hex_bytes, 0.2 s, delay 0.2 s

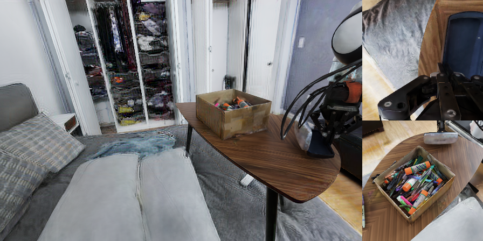R 413 279 451, -3 100 0, -92 -3 38, 4. Camera 315, -2 40 92, 100 4 0

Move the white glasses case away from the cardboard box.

7FF7FE8088037FF7F7FF5
